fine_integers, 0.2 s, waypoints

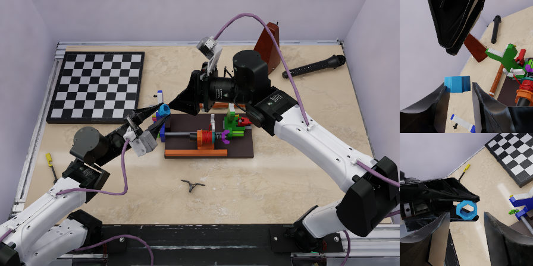R 274 45 317, 27 94 -19, 79 -33 -51, 43. L 266 87 275, 52 -84 15, -59 -48 -65, 27. Camera -165 -13 957, 48 1 -88, 0 -100 -1
27411,4541,31720,-17330,-6755,-9294,4301,26595,8677,27516,12441,-14565,21984,2720

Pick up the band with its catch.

27411,4496,31926,-17282,-6745,-9347,4312,26596,8677,27516,12442,-14565,21984,1560
